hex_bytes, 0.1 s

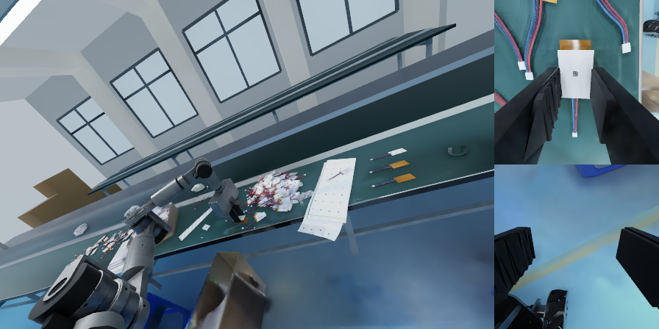R 415 897 -107, 13 96 24, 85 2 -52, 72. L -279 487 559, 0 100 0, -33 0 -94, 26. Base. Head 41 34. Camera 517, -20 42 88, 90 43 0

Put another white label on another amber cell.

8008008008008008000008137FF826800800800AA2800800800800800
